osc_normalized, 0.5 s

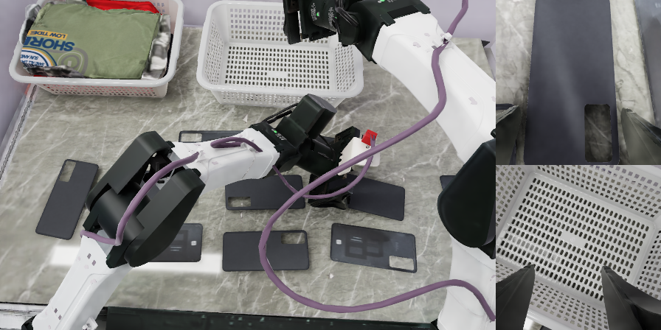R 555 -88 220, 79 31 -53, 36 -93 -1, 58. L 309 -191 30, -19 -85 -49, -97 23 -1, 85. Camera 9 12 702, 46 0 -89, 1 -100 0

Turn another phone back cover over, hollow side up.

[0.000, 0.000, 0.000, 0.000, 0.000, 0.000, -0.36, -0.002, 0.005, -0.007, 0.000, 0.000, 0.000, -1.00]
